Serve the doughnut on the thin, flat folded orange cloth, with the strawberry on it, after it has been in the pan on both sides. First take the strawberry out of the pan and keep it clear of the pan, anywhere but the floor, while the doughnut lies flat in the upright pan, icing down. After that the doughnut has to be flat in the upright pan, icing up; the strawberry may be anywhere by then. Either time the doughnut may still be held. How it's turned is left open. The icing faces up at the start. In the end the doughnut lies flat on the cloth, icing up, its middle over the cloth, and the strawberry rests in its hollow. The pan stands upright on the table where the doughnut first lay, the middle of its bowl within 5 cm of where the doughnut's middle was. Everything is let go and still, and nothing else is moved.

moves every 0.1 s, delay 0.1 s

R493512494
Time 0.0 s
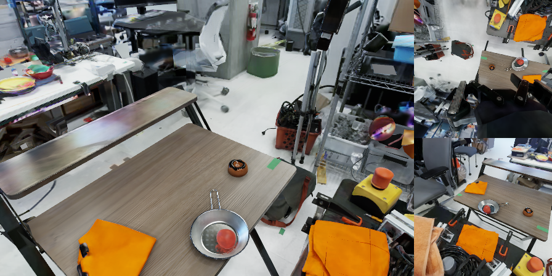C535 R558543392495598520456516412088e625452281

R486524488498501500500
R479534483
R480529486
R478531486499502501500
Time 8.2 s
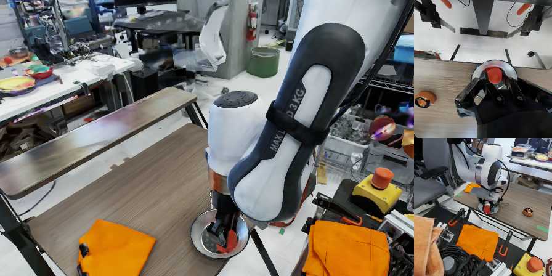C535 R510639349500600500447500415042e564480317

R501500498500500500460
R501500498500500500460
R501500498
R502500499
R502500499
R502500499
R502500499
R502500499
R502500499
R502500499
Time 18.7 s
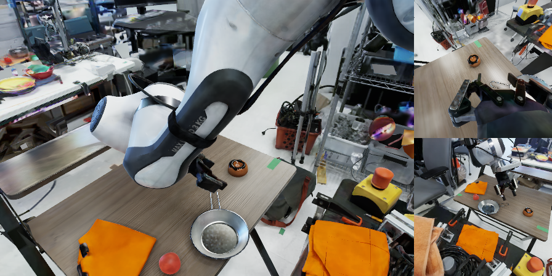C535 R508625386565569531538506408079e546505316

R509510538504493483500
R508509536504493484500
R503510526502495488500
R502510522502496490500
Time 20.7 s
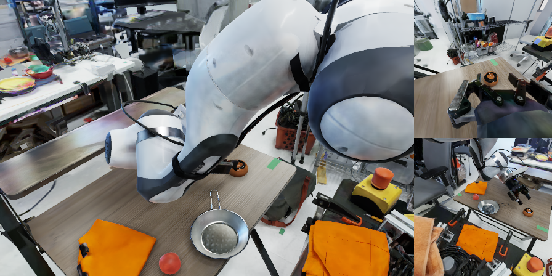C535 R517626407578542546550500414080e542528319

R498503501
hold
hold
R500498499
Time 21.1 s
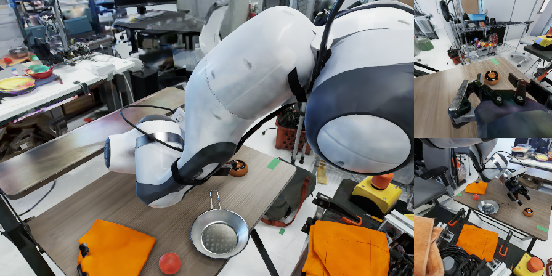C535 R516628408578541546551500414080e542531319

R501499498
R501500498
R502500498
R502500498
R502500498
R502500498
R512508503
R520514507
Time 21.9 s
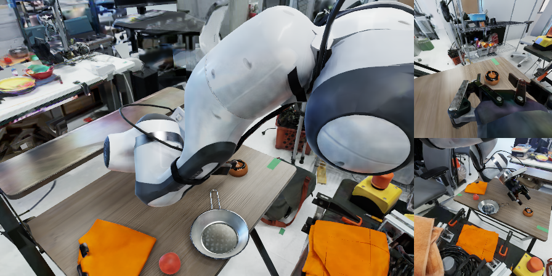C535 R516627408579541546551500414080e542531319

R525518510
R521518511
R516519510
R510519508500499503500
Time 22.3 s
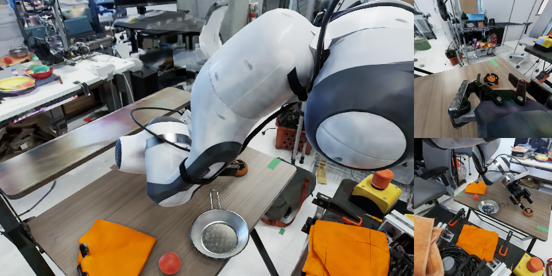C535 R522631410580541544550498413080e543531320

R506519506501498503500
R505518506501498503500
R504517505502499503500
R503516505502499503500
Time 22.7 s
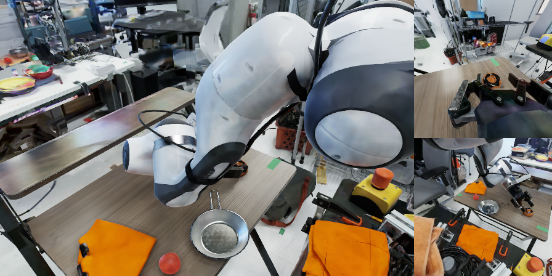C535 R525634411580542544550497413080e543532321

R501517505502499503500
R500517505502499503500
R499517505502499503500
R498514505503499503500
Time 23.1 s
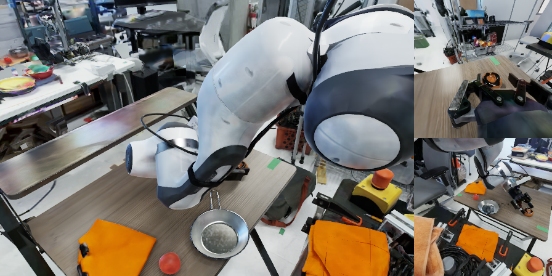C535 R526636411580542544550496413080e544533322

R497512506503499503500
R496509506503499503500
R495508507503499503500
R495508507502499503500
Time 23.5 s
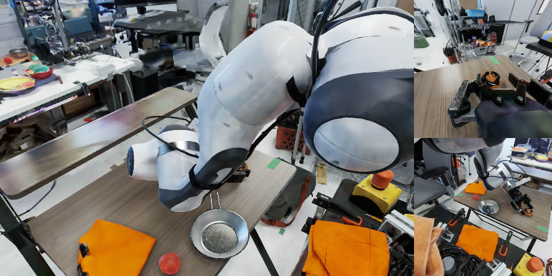C535 R526638411580541544550496413080e544534322

R495508507502499503500
R497507506502499502500
R498506505
R499503503
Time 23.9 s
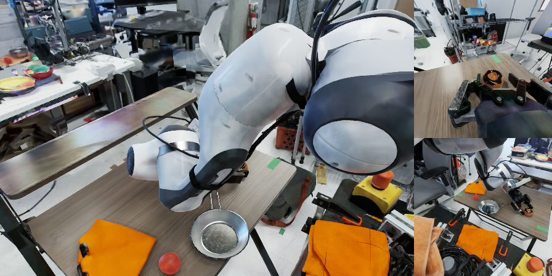C535 R525639412579543545550498413080e544534322

R499501502
R499499502
R499498501
hold
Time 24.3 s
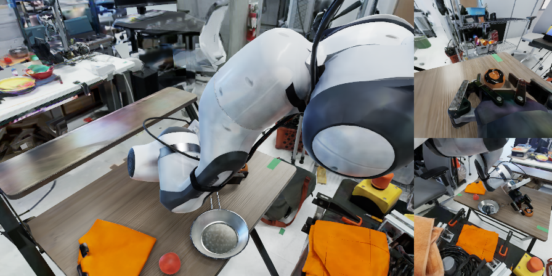C535 R525640413578543545550499414080e544536322

hold
hold
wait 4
R501499499500500500460
R501499499500500500460
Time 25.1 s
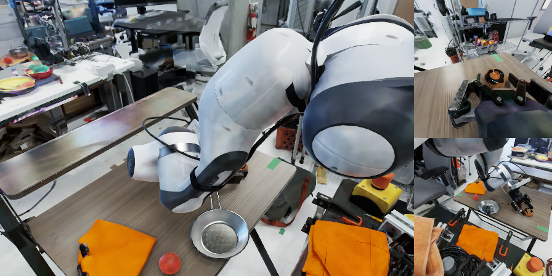C535 R525640413578542546551500414079e544536322

R501499499500500500460
R501500498500500500460
R501500498500500500460
R501500498500500500460
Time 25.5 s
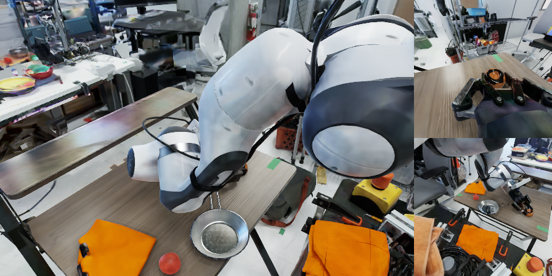C535 R525640413578542546551500414059e544536322

R501500498500500500460
R501500498
R501500498
R501500498
R501500498
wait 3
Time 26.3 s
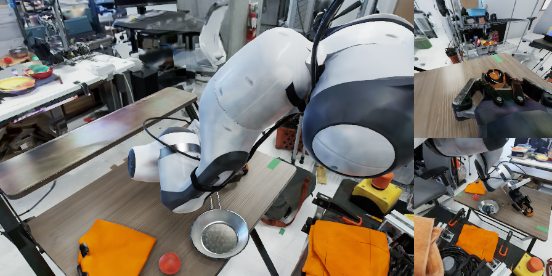C535 R525640413578542546551500414059e544535322

hold
hold
hold
hold
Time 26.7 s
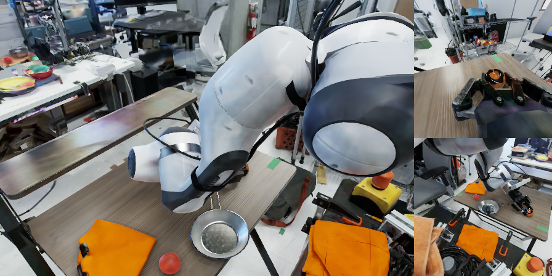C535 R526640413578542546551500414059e544535322

hold
R499484500
R499468501
R490452504499494501490
R482441508498487502490
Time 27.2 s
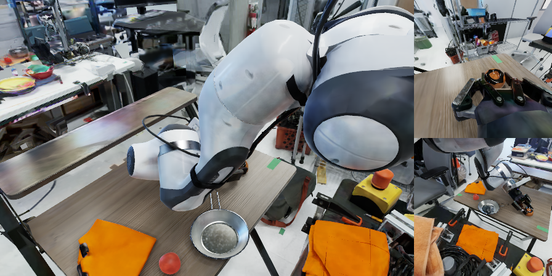C535 R525637413578543546551500414059e544531322

R472452511496483502490
R467467511495481501490
R468482511495482500490
R466493514496481499490
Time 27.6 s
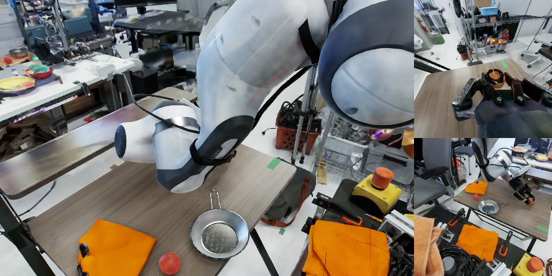C535 R514624415567548557564502423059e544519319

R463498517496480499490
R463498519496481499490
R461497520497481500490
R458495522497481500490
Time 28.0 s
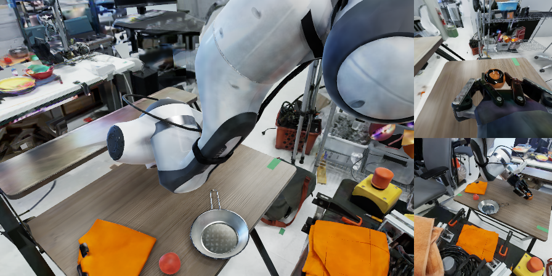C535 R502624418554551567577501437059e543517318

R459494522497482500490
R471494519509499515490
R484494517520517530490
R493494515528530542490
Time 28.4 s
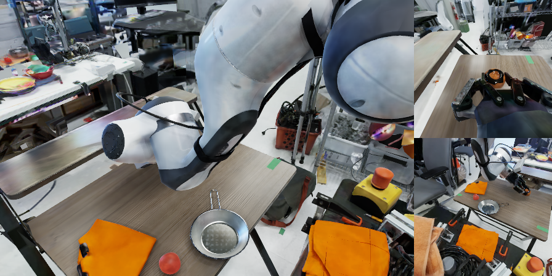C535 R492624420542555572583510445059e543517318

R496495513532536548490
R496497510533539551490
R496499508534540553490
R497500507534541553490
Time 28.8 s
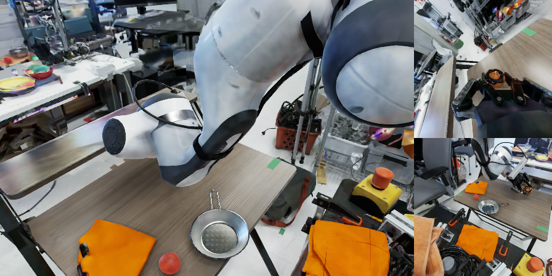C535 R491623422540555573541561432059e543517317

R497501507534541553490
R498500507534541553490
R497500508534540553490
R497499507534540552490
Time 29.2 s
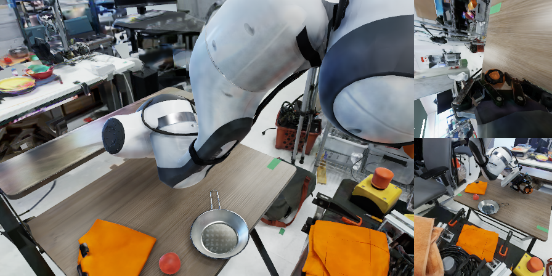C535 R491623422541555573470583453059e541518314

R498499507534540552490
R498499506534540552490
R497499505534540552490
R497499505534540552490
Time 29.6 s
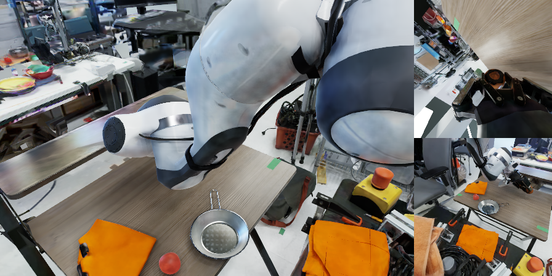C535 R491623422541555573418557503059e540520310

R496499505534540552490
R496512505525527536490
R495522504515515519490
R495528504508506507490
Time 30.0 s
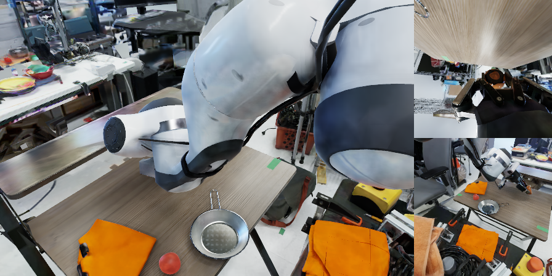C535 R492624422541555572411507545059e538523307

R493526506504502502490
R490522508503499500490
R489518509
R489515509
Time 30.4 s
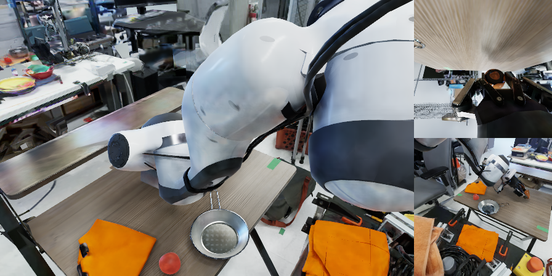C535 R493632421542555573413501549059e538528307

R490514510
R490510509
R490510509
R490511508
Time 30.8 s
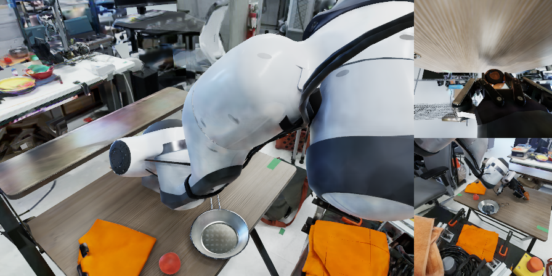C535 R493635422542554573413501549059e538531307

R490512508
R490512508
R490509507
R491507507
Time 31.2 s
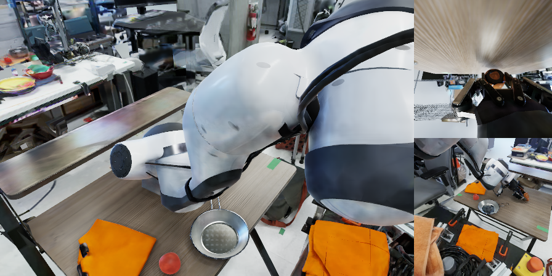C535 R493637422542554573413500549059e538533308

R491505507
R491504506
R491503506
R491502506
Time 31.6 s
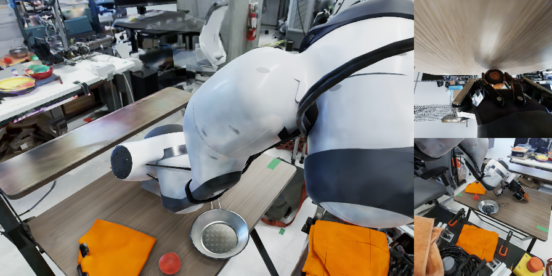C535 R493638422541554573413500549059e538534308

R491501503
R491501501
R492501499499499500518
R493501499499499501518
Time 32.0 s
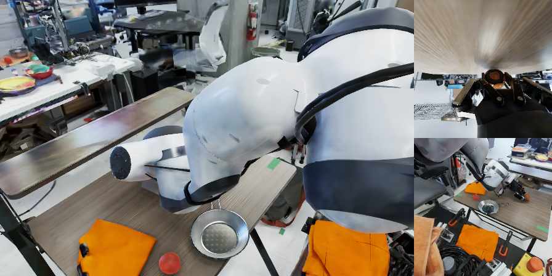C535 R492638424542553574413501549059e538537309

R495501498499500501518
R498500499500500501510
R499497500
R501496500
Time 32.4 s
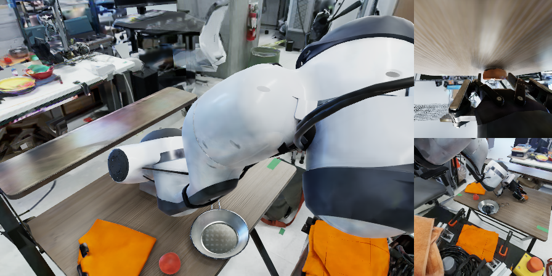C535 R490640423541553574412501548077e538539309

R501495500
R501496500
R501496500
R501496499
R501497499
R501498499
R502499498
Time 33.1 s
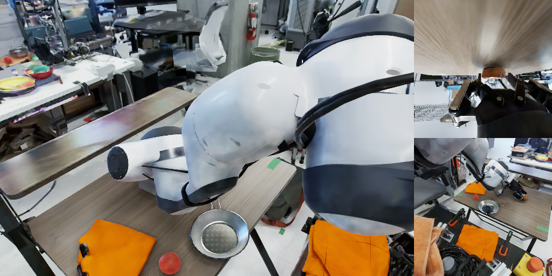C535 R490639424541553574412500548076e538538309

R503500498
R503500498
R502500499
hold
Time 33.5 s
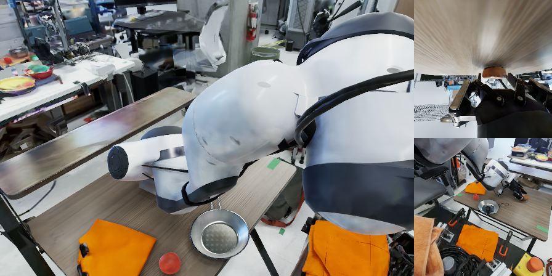C535 R490639424541554574413500549076e538538309

hold
hold
hold
hold
